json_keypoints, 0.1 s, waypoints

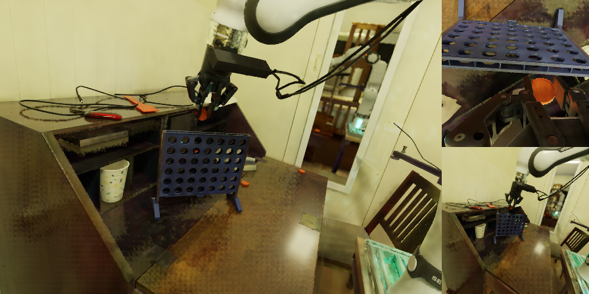R 611 18 306, 23 -15 -96, 62 79 3, 30. Camera 332 594 439, 33 -89 -33, -91 -40 15
{"arm": {"points": [584.2, 35.6, 421.4, 595.9, -1.6, 305.1, 627.0, 38.0, 306.5]}}

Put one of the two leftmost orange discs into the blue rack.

{"arm": {"points": [580.9, 35.2, 422.5, 602.5, 10.7, 306.5, 614.8, 26.6, 307.2]}}
